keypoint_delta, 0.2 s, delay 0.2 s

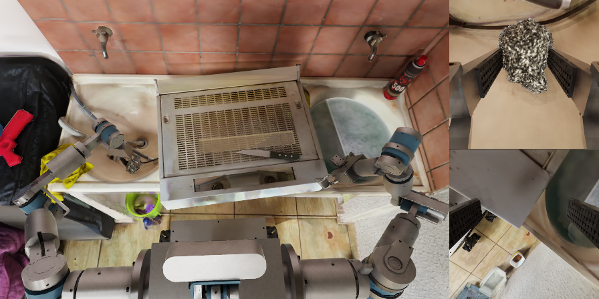R 380 961 323, -5 96 28, 75 -15 64, 92. L -410 1228 443, 2 100 -4, 98 -3 -17, 51. Camera 1133, 1 92 39, 100 -1 0

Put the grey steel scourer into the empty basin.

R503500499501500501501500501 L490528491457503507533499490
